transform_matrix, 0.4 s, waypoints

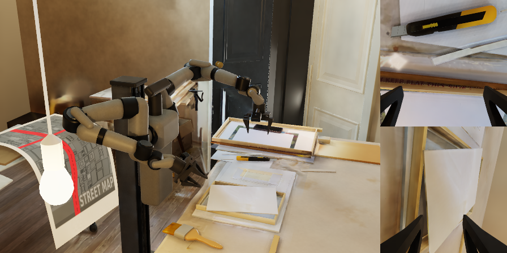R 328 -212 80, 77 30 -57, 55 16 82, 43. L 419 281 122, 3 -7 -100, -99 -11 -3, 89. Base. Camera 851 -1584 834, -36 87 -34, 92 38 0
right matrix: -0.338 0.547 0.766 0.328 0.940 0.157 0.303 -0.212 0.046 0.822 -0.567 0.080; gripper: 0.043
left matrix: 0.106 -0.994 0.034 0.419 -0.991 -0.109 -0.072 0.281 0.075 -0.026 -0.997 0.122; gripper: 0.089
base: 0.000 0.000 0.000

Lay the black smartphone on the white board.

right matrix: -0.324 0.585 0.743 0.326 0.945 0.166 0.281 -0.236 0.041 0.794 -0.607 0.100; gripper: 0.054
left matrix: 0.374 -0.923 0.090 0.414 -0.921 -0.381 -0.081 0.338 0.109 -0.053 -0.993 0.125; gripper: 0.090
